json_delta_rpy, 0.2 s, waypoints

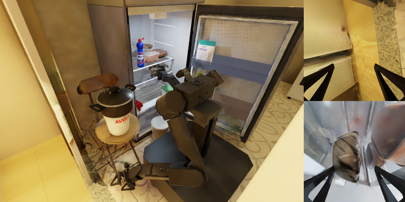R 603 -268 614, 92 -39 -3, 3 -1 100, 99. L 40 558 298, 32 80 -50, -19 -47 -86, 99. Camera -443 701 1224, 63 -53 -56, -64 -77 0

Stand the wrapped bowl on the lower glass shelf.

{"right": {"position": {"x": 2.0, "y": -2.1, "z": 2.9}, "rotation": {"roll": -0.4, "pitch": -0.1, "yaw": -0.5}, "grip": 1.00}, "left": {"grip": 1.00}}
